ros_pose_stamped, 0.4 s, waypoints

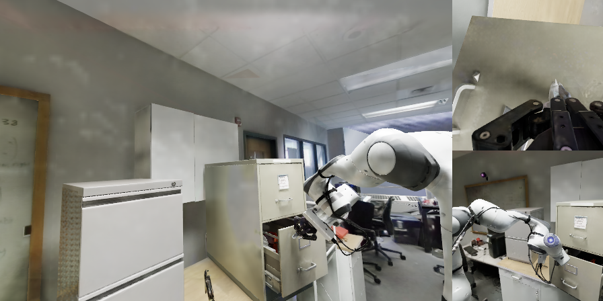R 522 -346 385, 72 12 -69, 66 18 72, 0. Camera 53 510 729, 74 -67 10, -67 -74 -3
pose: {position: {x: 0.5218, y: -0.3462, z: 0.3852}, orientation: {x: 0.569, y: 0.721, z: 0.292, w: 0.267}}
gripper: {position: 0.0000}

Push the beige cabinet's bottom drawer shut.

pose: {position: {x: 0.6190, y: -0.3724, z: 0.3868}, orientation: {x: 0.568, y: 0.712, z: 0.289, w: 0.293}}
gripper: {position: 0.0003}
